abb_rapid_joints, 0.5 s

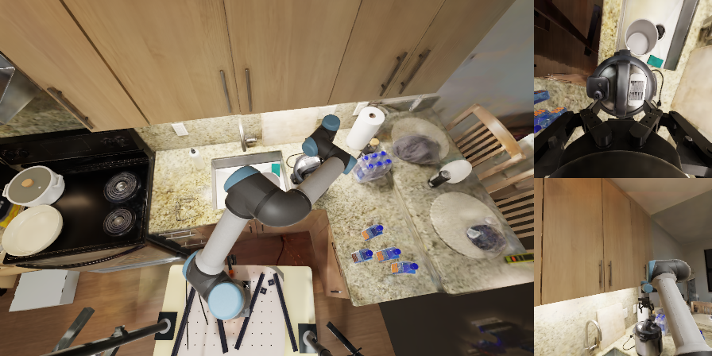R joints -222 -46 65 -110 -90 -151, 659 -415 351, 0 0 -100, 95 32 0, 85. Camera 36 -145 1347, 45 0 -89, 0 -100 0
MoveAbsJ [-222.1,-45.6,65.4,-109.8,-90.1,-150.9], vmax, fine, tool0;
g_MoveTo 84.8;

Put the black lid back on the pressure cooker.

Stop;
